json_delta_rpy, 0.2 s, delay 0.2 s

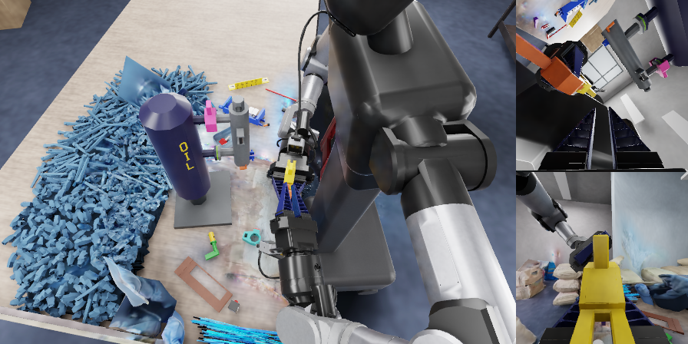R 191 144 235, 22 93 30, 97 -23 -2, 24. L 190 148 302, 7 -99 9, 77 12 62, 24. Camera 278 469 887, -3 -53 -85, -100 5 0

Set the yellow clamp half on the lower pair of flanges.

{"right": {"position": {"x": 0.2, "y": -0.3, "z": 0.1}, "rotation": {"roll": 0.1, "pitch": 0.4, "yaw": -0.3}, "grip": 0.00}, "left": {"position": {"x": -0.9, "y": -4.7, "z": -2.1}, "rotation": {"roll": 1.8, "pitch": 6.7, "yaw": -3.4}}}
